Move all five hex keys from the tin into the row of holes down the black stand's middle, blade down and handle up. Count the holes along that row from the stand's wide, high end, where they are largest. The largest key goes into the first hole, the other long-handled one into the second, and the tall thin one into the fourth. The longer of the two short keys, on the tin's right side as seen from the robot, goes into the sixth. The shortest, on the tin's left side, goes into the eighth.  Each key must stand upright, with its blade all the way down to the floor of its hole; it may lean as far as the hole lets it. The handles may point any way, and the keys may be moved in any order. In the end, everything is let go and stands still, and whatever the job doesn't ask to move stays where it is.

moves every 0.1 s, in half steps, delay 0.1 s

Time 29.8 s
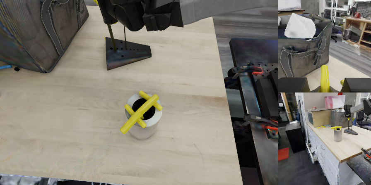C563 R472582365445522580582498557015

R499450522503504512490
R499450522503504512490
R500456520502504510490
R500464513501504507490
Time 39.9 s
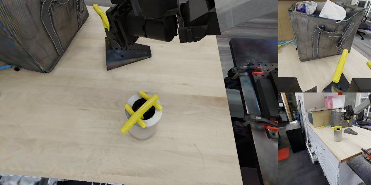C563 R480589342419533549551497586030

R543474374501420494500
R544474375500420496500
R549478375501420494500
R552484377500418491500
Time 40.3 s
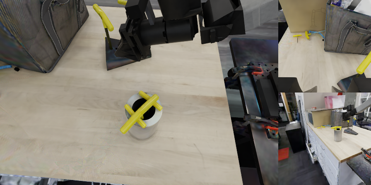C563 R486589325409539515516499599030

R555488376500418491500
R555486376500418496500
R557486376499418497500
R560484380499418497500
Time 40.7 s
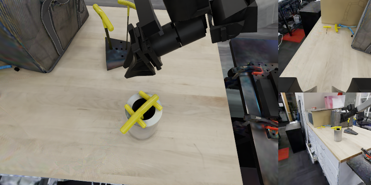C563 R492591308414546479478503597030

R554486393498424499500
R543478403498430504500
R526474424498442508500
R514482440500450509500
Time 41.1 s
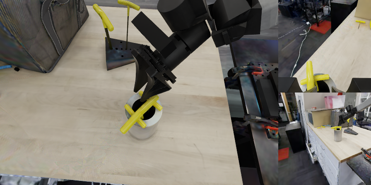C563 R501592292432550446443510582030

R508496464501464507500
R506506478502476505500
R504500486502484505500
R502492492502490505500
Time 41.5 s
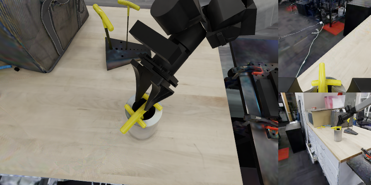C563 R502594288439549437433511573030

R500490496504494506500
R497490497504496506500
R497492497504496506500
R499490497502496505500
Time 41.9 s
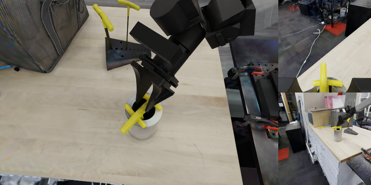C563 R502593287440548436432510572030

R499492497
R499492497
R499492497
R498494499
